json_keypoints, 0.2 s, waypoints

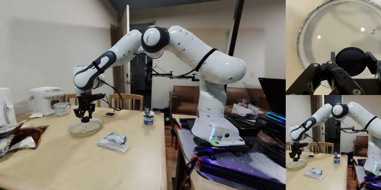R 740 -20 74, 2 2 -100, 20 98 2, 55. Camera 272 508 387, 15 -96 -23, -99 -16 1
{"arm": {"points": [738.4, -21.8, 194.2, 733.0, -56.8, 73.6, 747.9, 16.9, 74.9]}}

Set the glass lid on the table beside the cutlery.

{"arm": {"points": [737.5, -21.8, 189.3, 733.0, -43.3, 69.4, 741.3, -1.3, 69.2]}}
